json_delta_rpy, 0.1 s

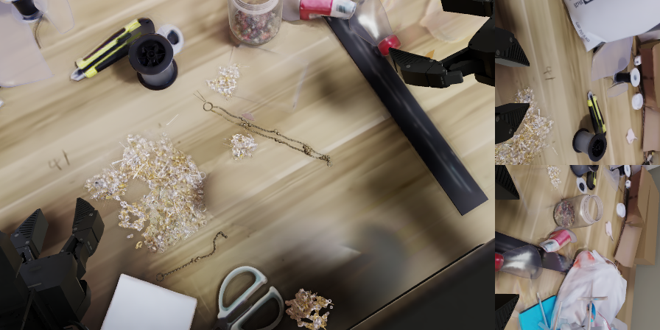R 368 -343 130, 76 22 -62, 27 -96 -1, 108. L 383 188 113, 68 -20 -70, -27 -96 2, 48. Camera 163 41 779, 22 -13 -97, -52 -86 0

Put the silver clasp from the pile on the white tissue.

{"left": {"position": {"x": 4.7, "y": -12.7, "z": -6.0}, "rotation": {"roll": 1.8, "pitch": 5.2, "yaw": -4.0}, "grip": 0.18}}
